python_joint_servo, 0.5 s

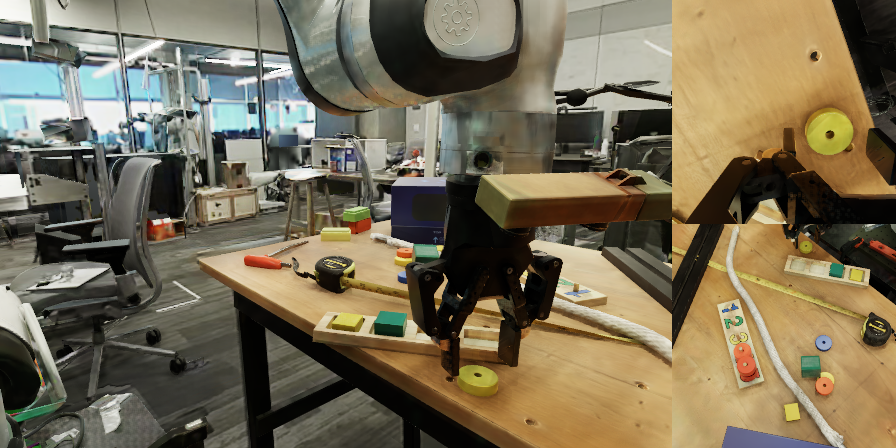R joints -5 -7 -12 -154 -2 146 -81, 389 -112 27, -1 -1 -100, -91 42 0, 52. Camera 63 -305 233, 62 75 -21, 77 -64 -2
arm.servo_j([-0.079, -0.130, -0.209, -2.693, -0.030, 2.546, -1.406])
arm.gripper.move(0.052)

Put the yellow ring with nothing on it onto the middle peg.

arm.servo_j([-0.077, -0.098, -0.209, -2.704, -0.017, 2.592, -1.413])
